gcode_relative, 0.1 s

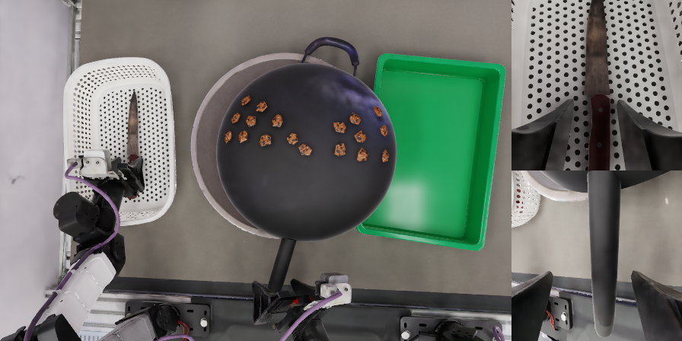R 112 48 113, 74 37 -56, -6 -79 -61, 87. L 355 402 33, 89 0 -46, 0 -100 1, 48. Camera 301 3 857, 4 12 -99, 2 -99 -12

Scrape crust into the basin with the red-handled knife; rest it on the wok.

T1 G91 G1 X1.9 Y-1.9 Z-2.1 A-0.5 B0.0 C-0.4 S86.6
T2 G91 G1 X-1.3 Y-0.5 Z-4.5 A-0.1 B0.6 C0.0 S47.8
